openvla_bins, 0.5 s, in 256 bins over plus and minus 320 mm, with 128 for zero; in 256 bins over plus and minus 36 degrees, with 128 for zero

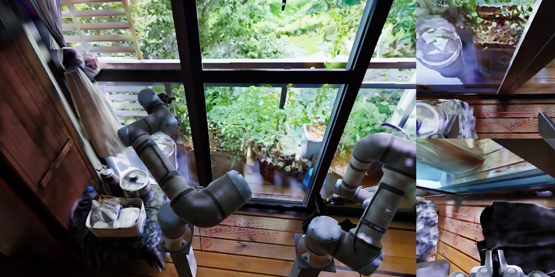R 704 378 1486, -66 33 68, 73 51 46, 9. L -198 -57 1270, 14 35 93, 99 2 -16, 88. Camera 1703, -7 -74 -67

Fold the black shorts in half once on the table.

139 130 128 129 115 141 0 128 128 128 128 128 128 255
